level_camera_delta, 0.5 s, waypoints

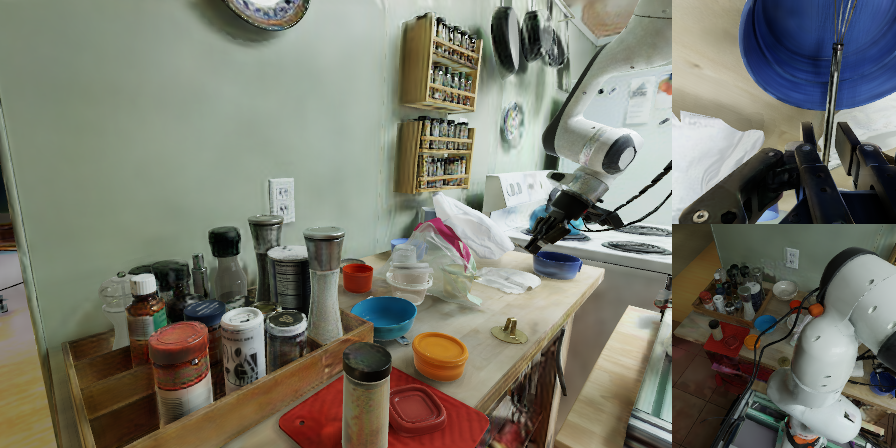R 535 231 849, -54 84 7, -15 -1 -99, 22. Camera 303, 0 19 98, 100 -1 0

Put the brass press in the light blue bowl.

R497497500501500501499
